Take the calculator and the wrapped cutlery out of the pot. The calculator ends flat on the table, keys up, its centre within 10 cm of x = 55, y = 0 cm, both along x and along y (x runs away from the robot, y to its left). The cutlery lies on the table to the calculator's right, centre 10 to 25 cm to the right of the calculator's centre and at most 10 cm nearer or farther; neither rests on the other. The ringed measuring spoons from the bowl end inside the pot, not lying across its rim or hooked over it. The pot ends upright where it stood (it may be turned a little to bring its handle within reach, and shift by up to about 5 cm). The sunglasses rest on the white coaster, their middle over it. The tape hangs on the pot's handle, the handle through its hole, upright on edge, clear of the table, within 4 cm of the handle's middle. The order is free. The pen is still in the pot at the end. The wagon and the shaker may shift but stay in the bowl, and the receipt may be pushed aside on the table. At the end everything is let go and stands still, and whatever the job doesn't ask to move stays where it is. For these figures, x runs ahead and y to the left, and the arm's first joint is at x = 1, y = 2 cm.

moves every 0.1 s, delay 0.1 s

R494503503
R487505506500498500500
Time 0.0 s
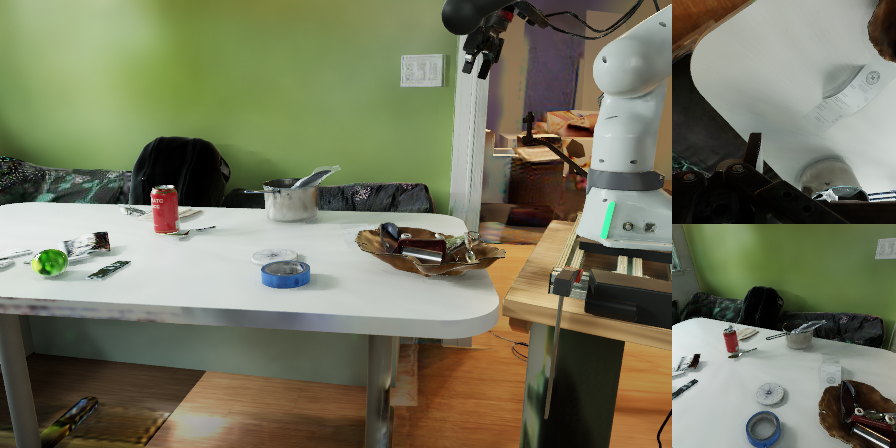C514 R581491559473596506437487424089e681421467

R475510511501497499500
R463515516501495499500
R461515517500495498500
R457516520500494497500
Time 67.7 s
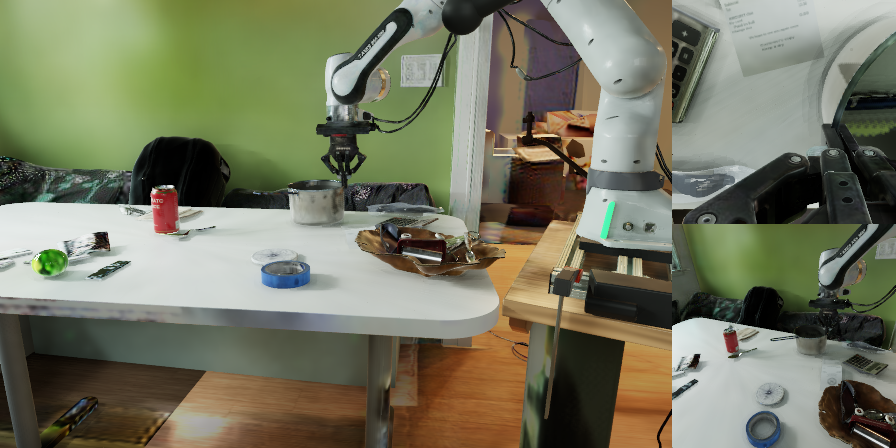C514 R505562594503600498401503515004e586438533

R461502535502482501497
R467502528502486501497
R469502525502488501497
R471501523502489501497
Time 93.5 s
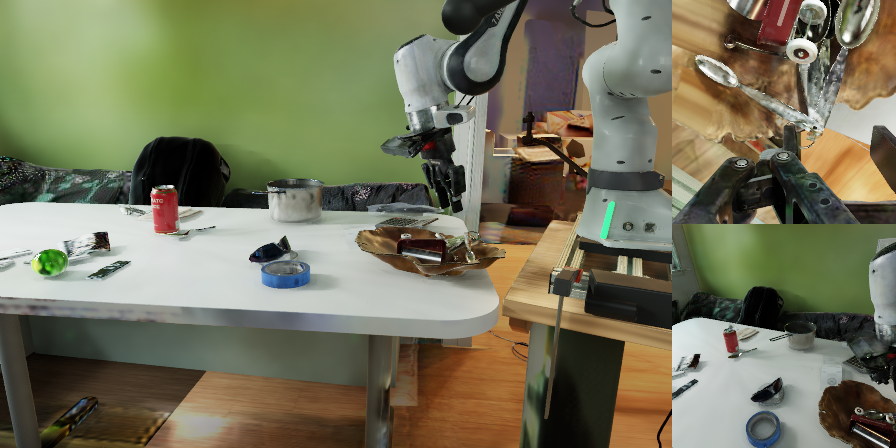C514 R561559506528596503473505596051e621407498

R504496504504504504500
R503497505504504504500
R503497504503505504500
R503496502503505504500
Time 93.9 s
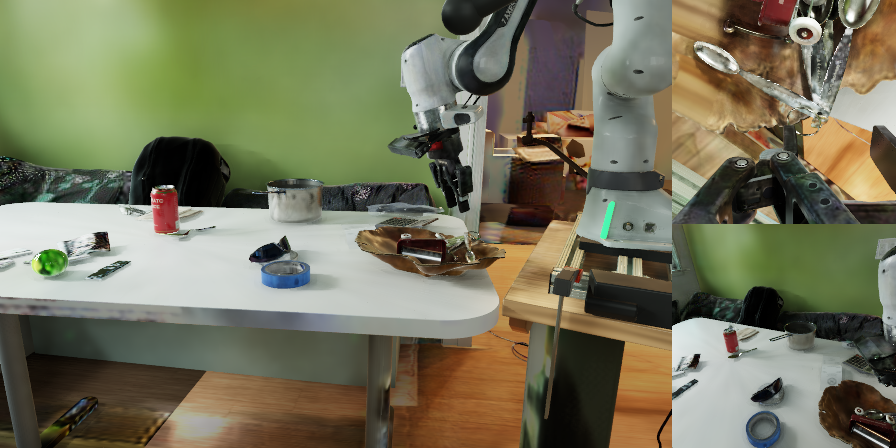C514 R565559507528596505475502597051e624406497

R500496502503504504500
R496496502503503504500
R494496502503503504500
R492497502502502503500
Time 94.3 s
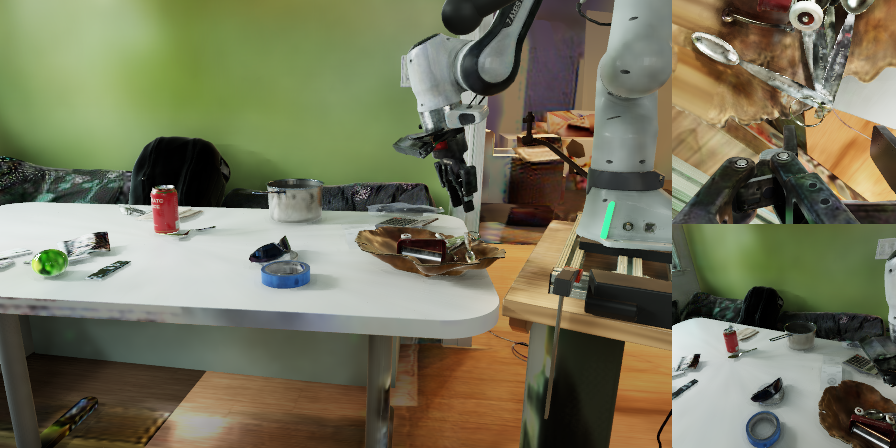C514 R567558507528596505477501597051e626406495

R492497502502502503500
R492498501502502503500
R493498501501502503500
R495498500
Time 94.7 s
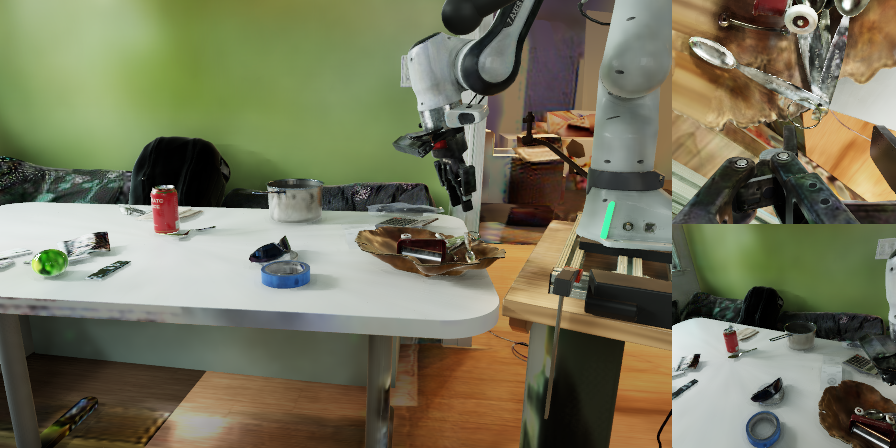C514 R566558507527596506478500598051e626406494

R497499500
hold
hold
hold
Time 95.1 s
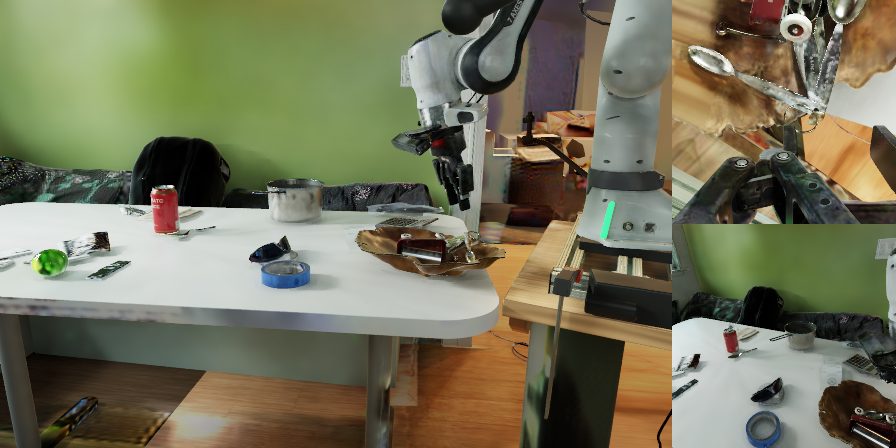C514 R565557507525597506479499598051e627405493

hold
R498506499
R497512499
R494522498498499500500
R494523497500500499500
R492528496494498501500
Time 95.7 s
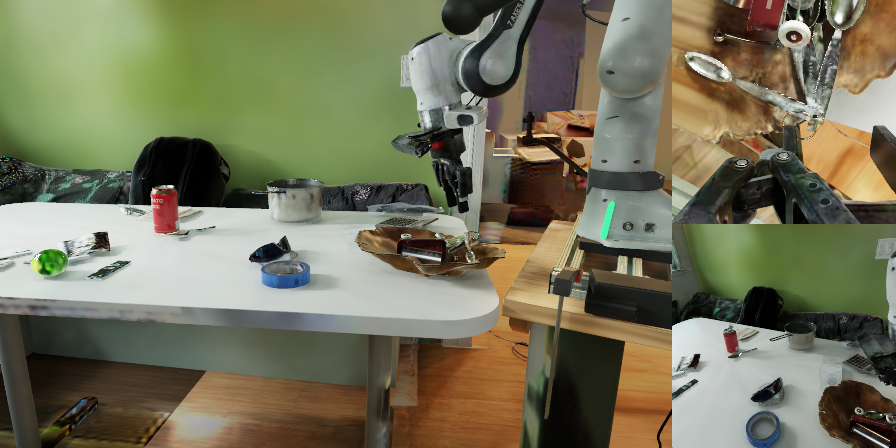C514 R564559507524597507479498598051e625406493

R493523497495498500500
R494516497495498500500
R495510497497498499500
R494506497498498499500
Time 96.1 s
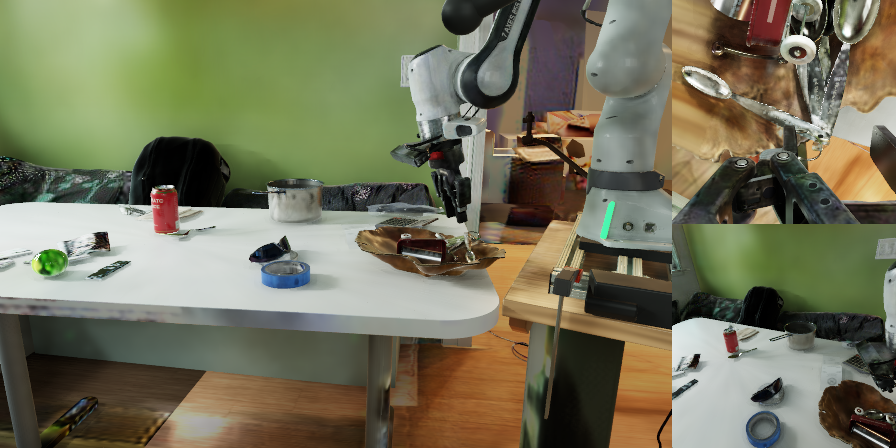C514 R564564507523597504480501598051e620407497

R493504498499497499500
R493503498
R494503498
R496503498
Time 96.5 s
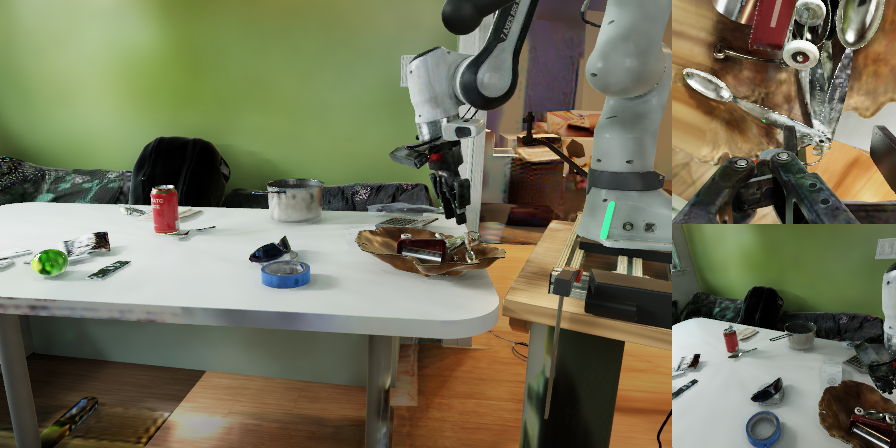C514 R563565506523597503478502597051e618407498

R498502499
hold
hold
R501499499
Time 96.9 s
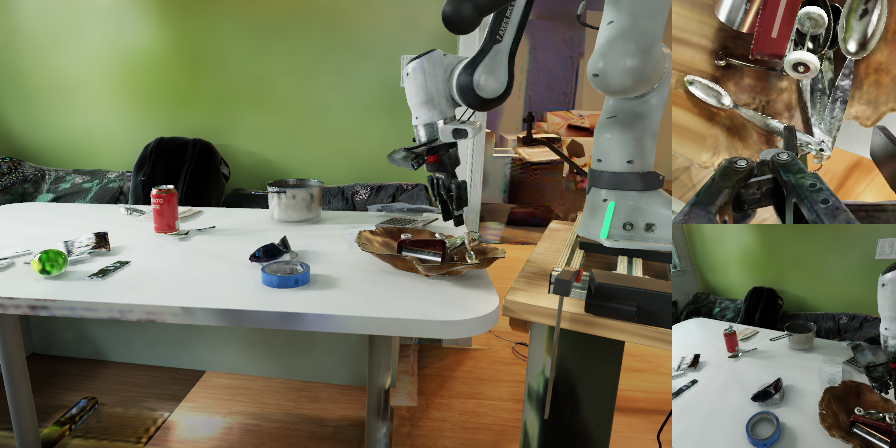C514 R562566506524597502477503597051e616408500

R502498500
R502498501
R502498502
R502498502
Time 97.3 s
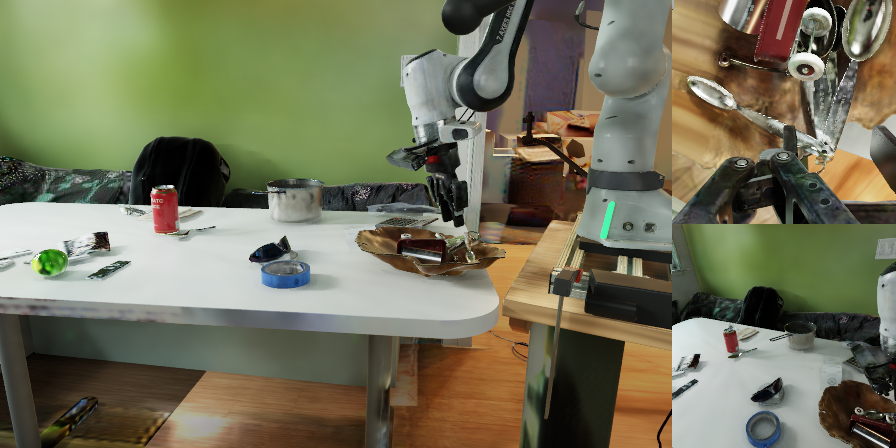C514 R562566506524597502477504597051e616408500

R502498502
R502498501
R501498501
R501498501
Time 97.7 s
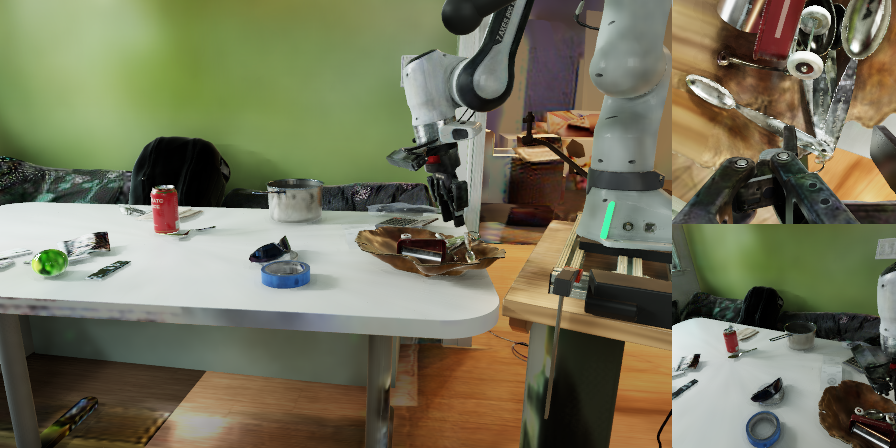C514 R562566506524597502477504597051e616408500

R501498501
hold
hold
hold
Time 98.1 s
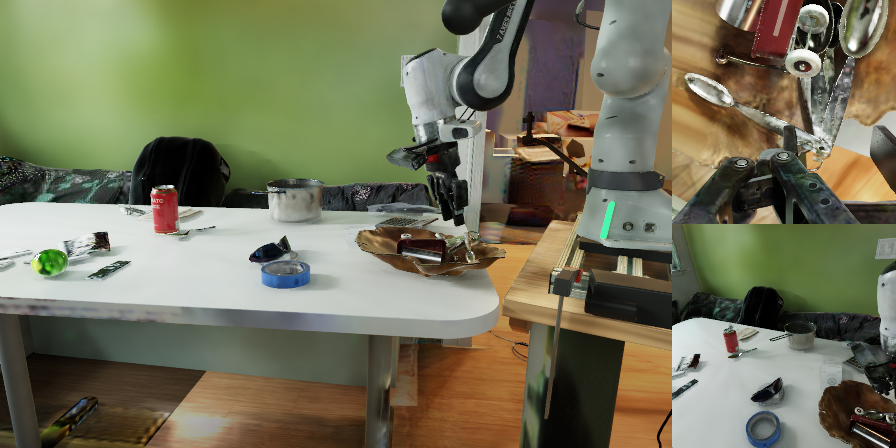C514 R562566506524597503477503597051e617408500

hold
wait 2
R501504499
R500506499499501500500
R498510498
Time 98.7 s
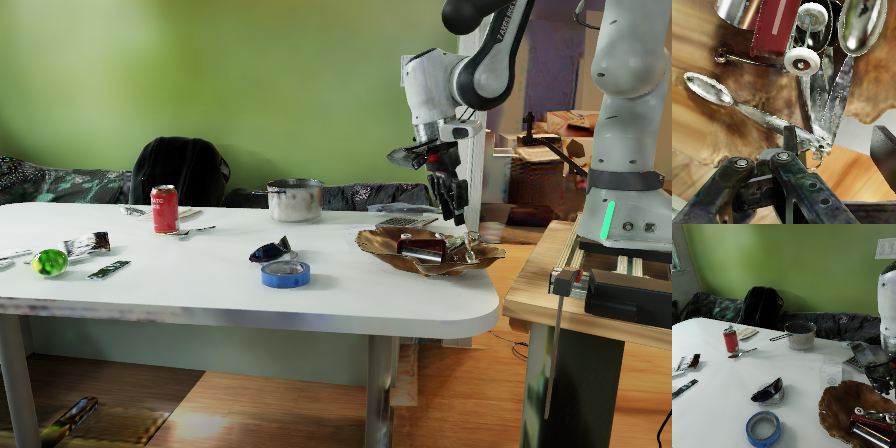C514 R562566506524597503477503597051e617408500

R497513497498501500500
R496515496
R494517495497501500500
R493516496
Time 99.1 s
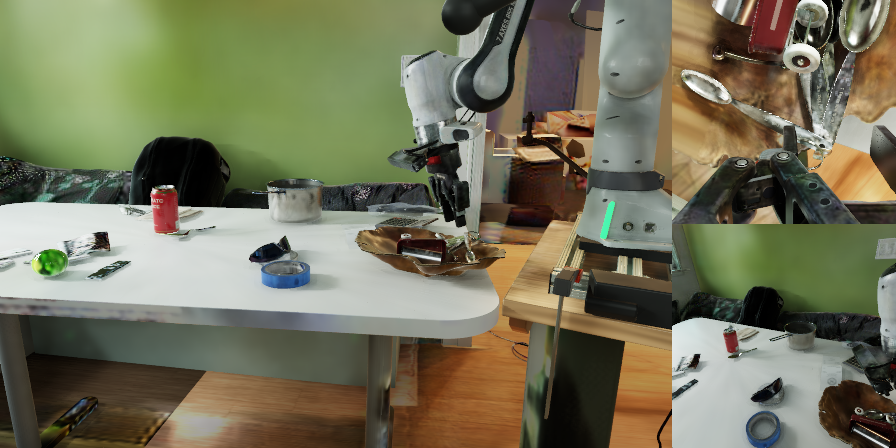C514 R563567507525597502478503597051e616408500

R492516497497501500500
R490516497497501501500
R490514497
R490512497
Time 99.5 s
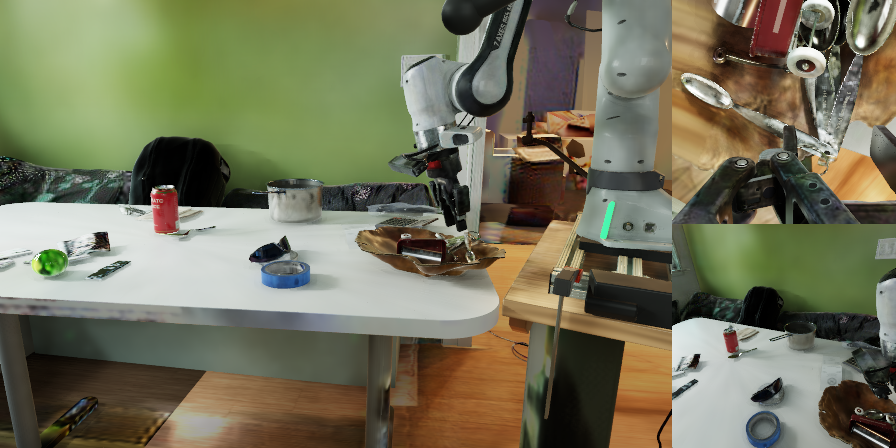C514 R564569506526597501478505598051e614409501

R491510498
R491508498
R491508498
R491508498
